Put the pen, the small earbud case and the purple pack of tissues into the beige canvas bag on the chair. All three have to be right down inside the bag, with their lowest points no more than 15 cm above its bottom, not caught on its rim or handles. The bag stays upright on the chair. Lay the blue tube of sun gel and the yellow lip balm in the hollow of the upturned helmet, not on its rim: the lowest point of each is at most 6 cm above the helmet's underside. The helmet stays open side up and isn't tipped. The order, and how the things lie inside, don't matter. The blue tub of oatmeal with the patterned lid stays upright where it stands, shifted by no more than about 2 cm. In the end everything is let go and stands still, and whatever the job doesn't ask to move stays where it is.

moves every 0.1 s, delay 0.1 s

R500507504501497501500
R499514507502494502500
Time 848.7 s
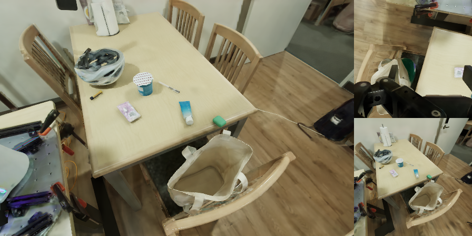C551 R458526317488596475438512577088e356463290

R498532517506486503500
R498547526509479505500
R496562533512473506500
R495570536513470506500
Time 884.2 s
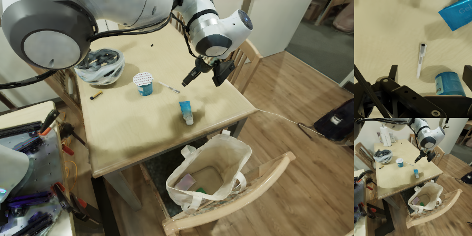C551 R513629406459586529442499419088e445528329

R498500499
R498500499
R498500499
R498500499
R498500499
R498499499
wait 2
R500498499
R500498499
hold
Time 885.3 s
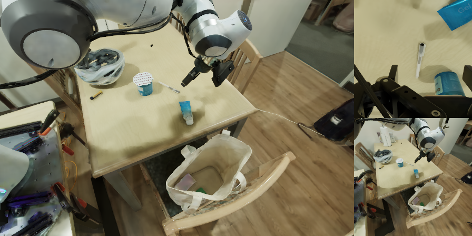C551 R513629406459586528442499418088e445528329

hold
hold
hold
hold
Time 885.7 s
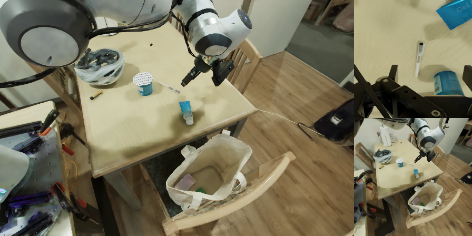C551 R513629406459587528442499418088e445527329

R502501501
R498506503501500499460
R495512506501501499460
R486525512501501500460
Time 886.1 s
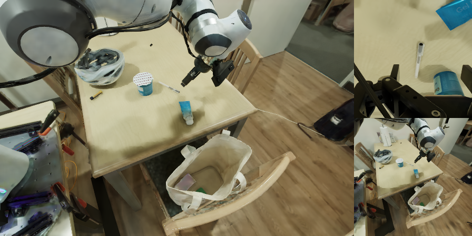C551 R513630406459587528442499419079e445527329

R479536518501502500463
R476542522501501500472
R476545524501501499482
R480540522501501499492
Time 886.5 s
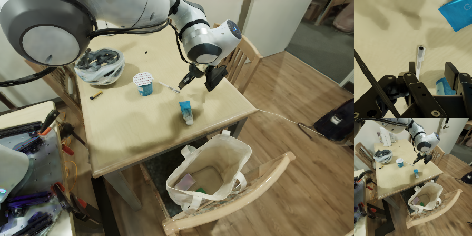C551 R506640409459587528441499419036e444528331

R485535520
R491526516
R495518514
R499512512
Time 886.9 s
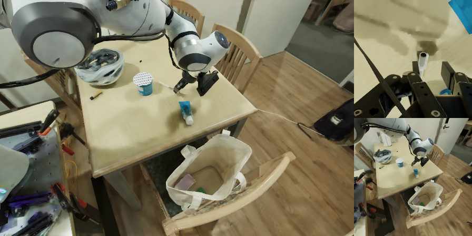C551 R501648412459587528441499419036e444531333

R500509511
R501507511
R501506511
R501506511
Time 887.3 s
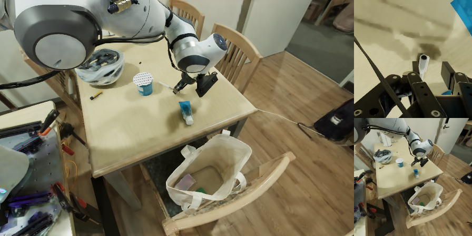C551 R501649412459587528441499419036e444531333

R501506510
R501506510
R501505509
R502504507
R504502504
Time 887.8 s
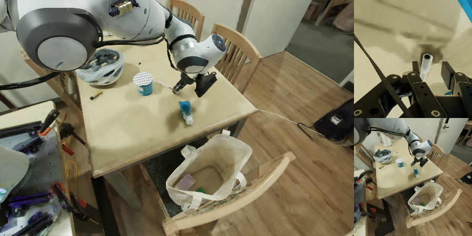C551 R501650414460587529441500419036e444532333

R504500502
R503499501
hold
hold
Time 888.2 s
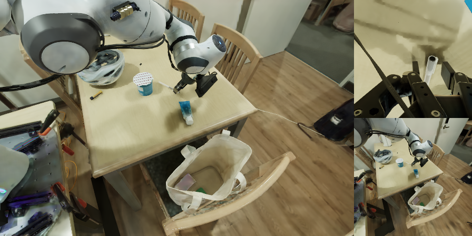C551 R502651415461587530440501420036e444534333

R498500499
R498500498
R498500498
R498500498
R498499498
R499499498
R499499498
R499501498499500501464
R499502498499500501464
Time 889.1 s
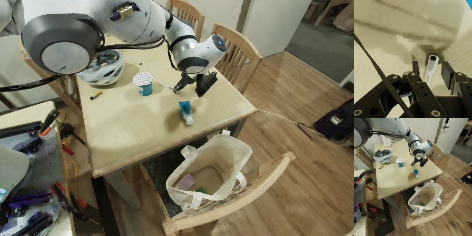C551 R501651415460587530440500420034e444534334

R500502498500500500468
R501502498500500500478
R502501499500500500488
R502501499500500500490
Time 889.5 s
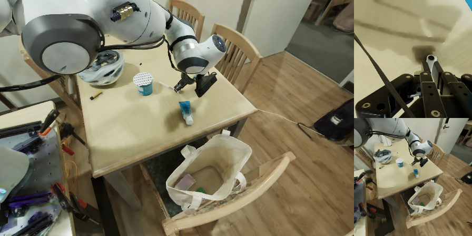C551 R501651415460586530440500420011e444534334

R502501499500500500490
R501501499500500500490
R501501499
R501501499
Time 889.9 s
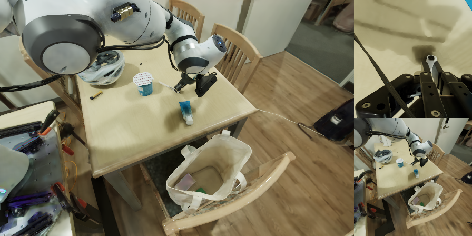C551 R501651415459586530440500420010e444534334

R501501499
R501501499
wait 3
R500492499
R500482499
R502460492499501499490
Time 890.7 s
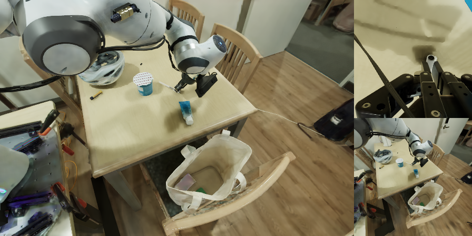C551 R502651415460586530440500420010e444533333

R504439486497502498490
R507426466493505497490
R508421448490508496490
R509431428487511495490
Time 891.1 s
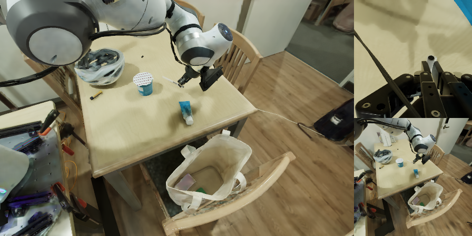C551 R507639412463588530437500423010e443526331

R509442415485514494490
R509452410485516494490
R510458410485517492490
R511461413486517490490
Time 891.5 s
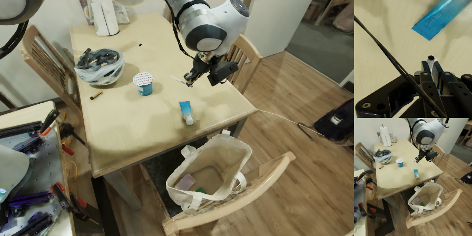C551 R515622390471593523427494432010e440508323

R512462416486517489490
R512461418487518489490
R513461419488518488490
R515464419490518487490
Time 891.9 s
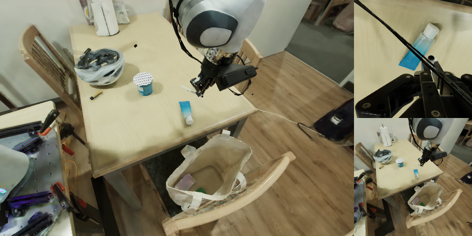C551 R523613365482598513416492447010e434495317

R515466419490518487490
R516474418491519486490
R516481418491519486490
R517493419492519485490
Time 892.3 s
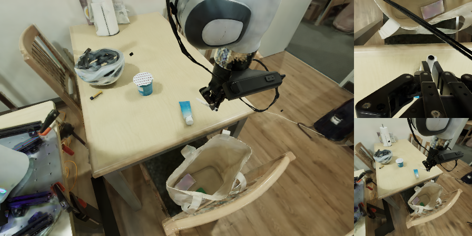C551 R532604339495600504407497464010e429488312

R517503421493519485490
R515523429494517486490
R512538436495515487490
R506559458497509490490
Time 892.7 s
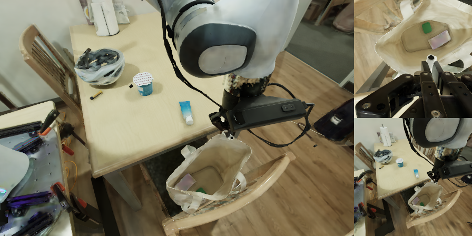C551 R539607314508600495402507482010e429487308

R501576477498504492490
R497586494499500495490
R496589503499497496490
R496588507499496497490
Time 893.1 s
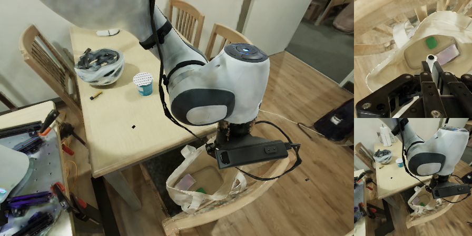C551 R538633305513599491402512486010e437497308

R498585508500495497490
R501578509500495497490
R503573508500495497490
R504563507501496496490
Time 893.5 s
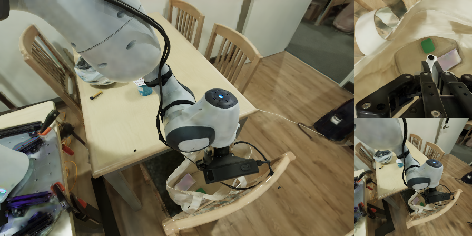C551 R534659307512599491402510481010e445512309

R505556507501496496490
R506545506501497496490
R507537506501497497490
R508525505501498497490
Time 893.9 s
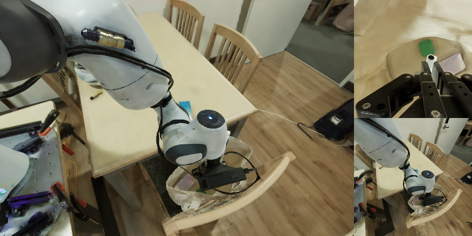C551 R532676308513599490403510477010e449525310

R508517505502498497490
R508507504502499496490
R507501504502499496490
R506498503502500497490
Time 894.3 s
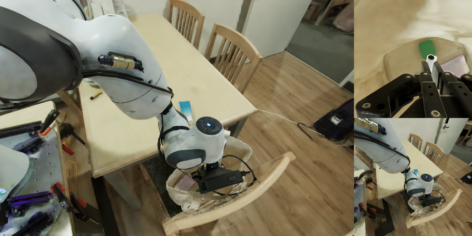C551 R533681308513599490404511476010e450530310

R505496503502500497490
R505496503502500497490
R504496503502500497490
R502497503
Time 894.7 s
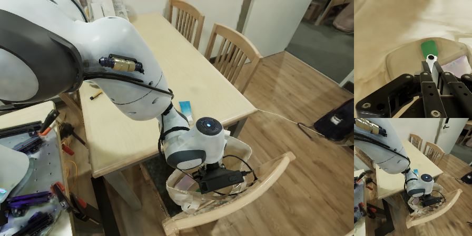C551 R534680308515598491404512476010e451531310

R500498502
R498498501
R497499500
R497499500
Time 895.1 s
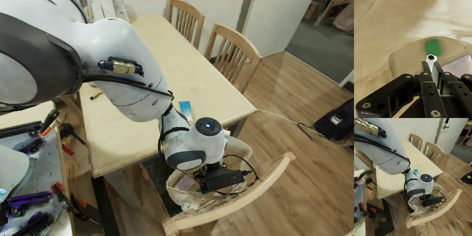C551 R535680309516598492404514476010e451531309

R497499500
R498498500
R498498500
R499498500
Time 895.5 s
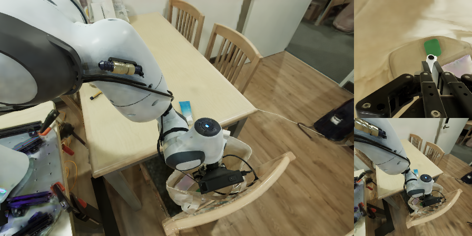C551 R535680309516598492404514476010e451531309

R499497500
R500497500
R500497500500500501530
R499497500500500501530
R499498499500500501528
R498499499499500501518
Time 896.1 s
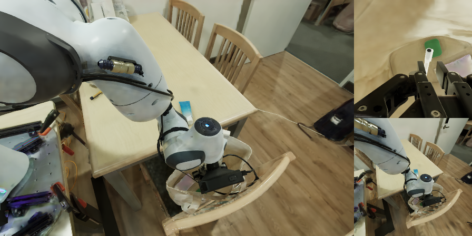C551 R535680309517598492404514476026e451530309

R498500499499500501509
hold
hold
hold
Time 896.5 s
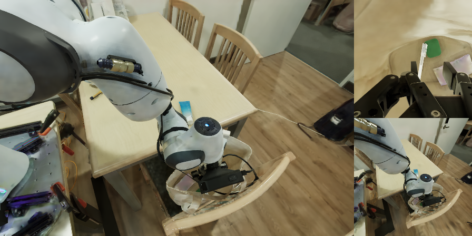C551 R535680309516598492404514476040e451530309

hold
hold
hold
hold
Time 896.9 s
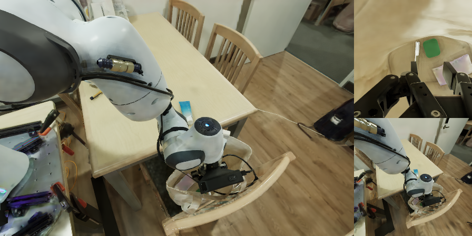C551 R534680309516598492404513476040e451530309

hold
hold
hold
hold
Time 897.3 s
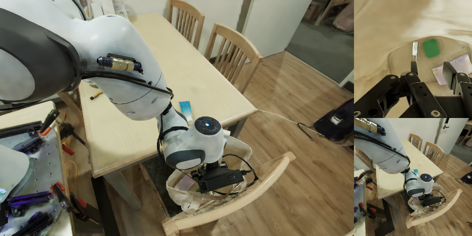C551 R534679309516598491404513476040e450530310

hold
hold
R502491500501500500540
R503481499501501500540
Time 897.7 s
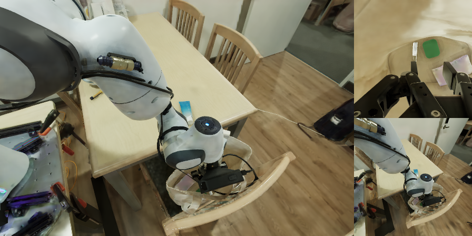C551 R534679309516598491404513476044e450529310

R505457498501503500540
R505436496501505500535
R502417495502506500526
R497405495502506500517
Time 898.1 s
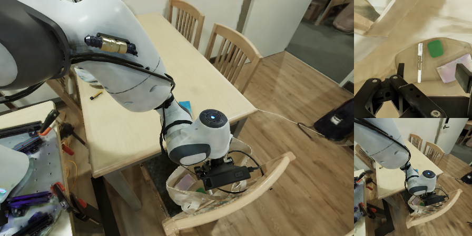C551 R539666308517598491403515479081e448520309

R482404502503508501508
R469406509504509501500
R448421522506510501500
R432433534507511501500
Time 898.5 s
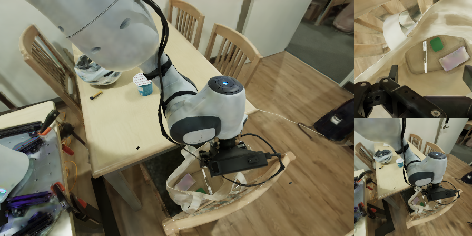C551 R538641308517598491402516487088e440502309

R419449543507511501500
R412458548508512501500
R411463549508512500500
R414465547509512498500
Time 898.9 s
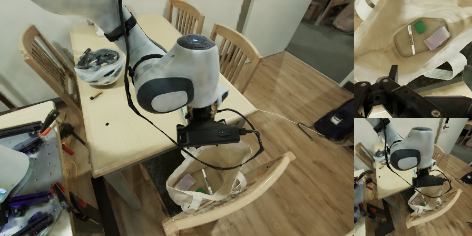C551 R518626321514599494401514498088e426484311

R416467546509512497500
R418469545509513497500
R419472545509513497500
R420474546509513496500
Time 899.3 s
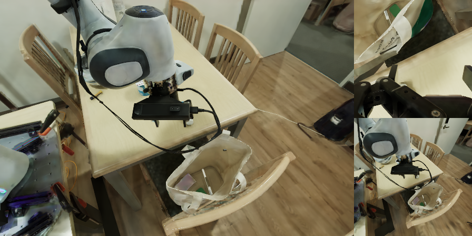C551 R493619336512599498401512511088e409473313

R422477547509513496500
R422479547509513496500
R424479547509512496500
R425479548509512496500
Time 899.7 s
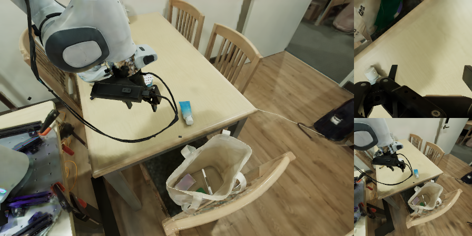C551 R469615350512599502404511526088e394466312

R426481548510511497500
R426483549510511497500
R427490549510512497500
R428495550510512498500
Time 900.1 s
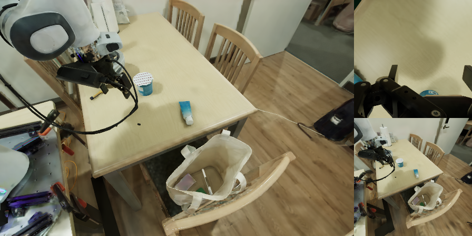C551 R441612367513599507409509540088e381463309

R429504550510512498500
R430510551510512499500
R431516551510512499500
R432522553510512501500
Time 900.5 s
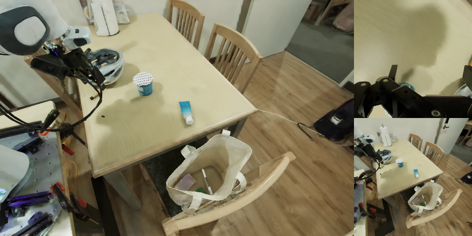C551 R419614379516598510414509550088e377463312

R436524554510511503500e544515538
R434525559511511504500e548518544
R440523557511510505500e544518543
R446522553509509505500e538518541
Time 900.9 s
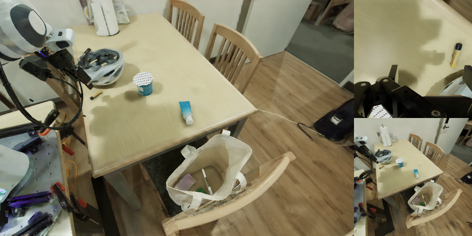C551 R406618386519597514418508557088e381464317

R459517544507506505500e530516534
R474512534505504504500
R487506526503502503500
R495502519502500502500
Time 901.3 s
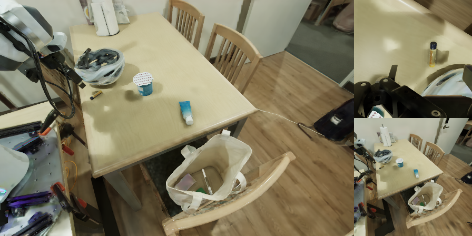C551 R397622392517597517421503562088e386467323

R497500516
R496499514
R496499513
R495500512
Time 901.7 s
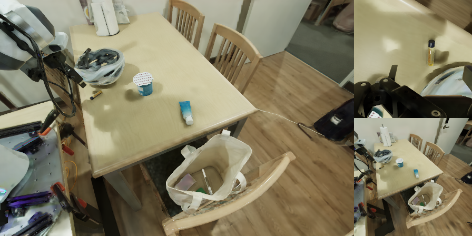C551 R397622394517597517422503562088e388467324

R496501509
R497501505
R498501502
hold
